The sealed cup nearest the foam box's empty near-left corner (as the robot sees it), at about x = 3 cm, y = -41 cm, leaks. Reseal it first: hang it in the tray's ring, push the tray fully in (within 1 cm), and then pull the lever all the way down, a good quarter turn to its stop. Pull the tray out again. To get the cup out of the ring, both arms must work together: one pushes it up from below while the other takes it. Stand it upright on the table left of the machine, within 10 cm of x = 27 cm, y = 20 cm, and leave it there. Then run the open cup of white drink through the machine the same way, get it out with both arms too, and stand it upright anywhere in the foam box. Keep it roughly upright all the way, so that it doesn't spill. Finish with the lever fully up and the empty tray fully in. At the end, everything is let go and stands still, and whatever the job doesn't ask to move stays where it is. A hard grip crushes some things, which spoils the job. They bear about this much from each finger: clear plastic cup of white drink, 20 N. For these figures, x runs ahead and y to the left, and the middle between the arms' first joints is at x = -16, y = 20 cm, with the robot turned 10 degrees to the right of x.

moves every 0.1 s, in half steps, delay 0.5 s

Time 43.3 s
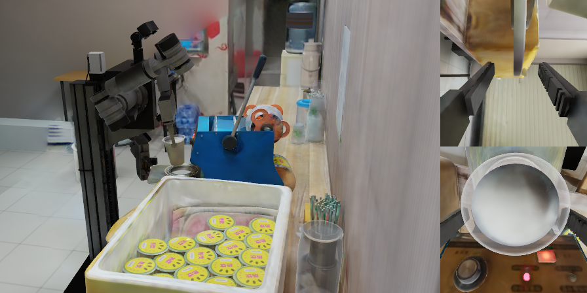C520 R456644653516599500497501600090e470557590 L432677658540499408500400501042e372663793

L500500500500500500493
L500500500500500500495
hold
hold
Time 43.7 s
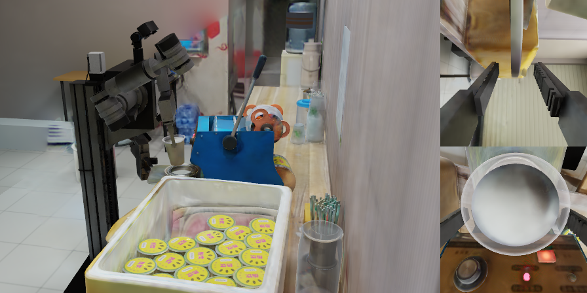C520 R456644653516599500497501600090e470557590 L432677658540499408500400501033e372663793

hold
R502516500
R504532501 L500500500502498500500
R506556499 L500500500502498500495
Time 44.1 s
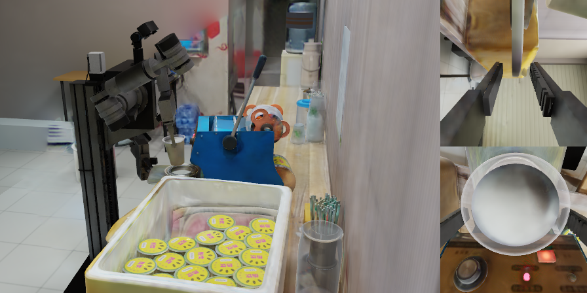C520 R456644653516599500497501600090e470558590 L432677658540499408500400501026e372663793

R509574498 L500500500500500500495
R513572498501500504500 L500500500500500500493
R514566501500500508500 L500502500500500500493
R514556501500500510500 L500500500500500500493
R512548500500500510500 L500498500500500500493
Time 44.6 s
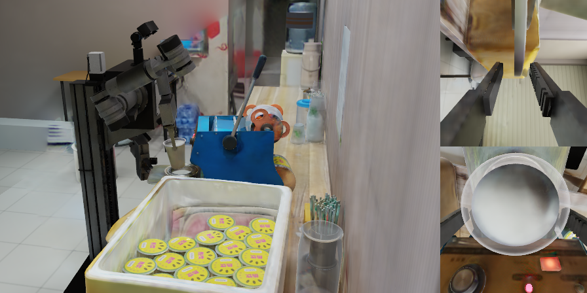C520 R457649652516599500497501600090e472560590 L432677658541500409500400500025e371662793

R510538500500500510500 L500500500500500500494
R508532500500500508500 L500500500500500500495e491492494
R502516498499500504514e502508498 L500500500500500500495
L500500500500500498495
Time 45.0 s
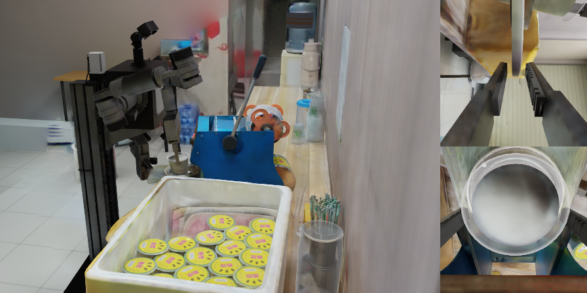C520 R460664652512599500498500600090e477569591 L432677658541499409500400501017e371662793

L500502502500500500495
hold
R492480500
R482462500501500496500
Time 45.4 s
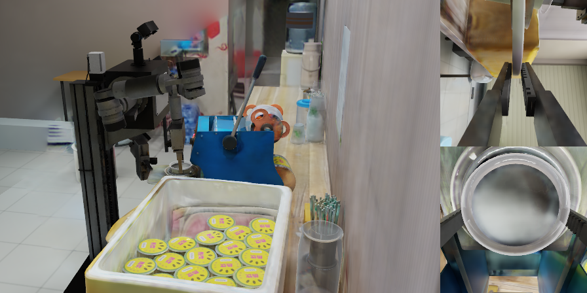C520 R462671652506600500498500600090e479577589 L431677658541500409500400500008e371662792

R479432492510516502495 L500498500500500500506
R481406482518530512495
R489394475525540517493 L510500500e499500494
R495388473530548522493 L520500500e512510500
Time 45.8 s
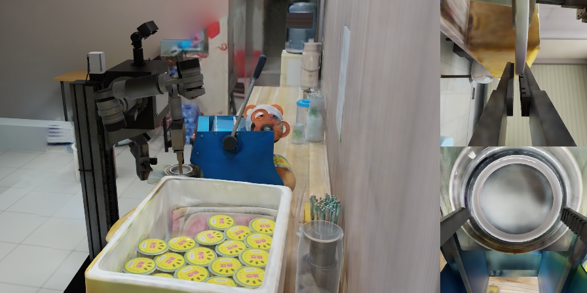C520 R462670653506600500497500600092e479576588 L431678658541500409500400500005e370661792

R500388467534550525493 L528500502
R505392466536548526493 L536500501
R516400460537546528493 L545500501500496498500
R527408457537542528493 L553498501
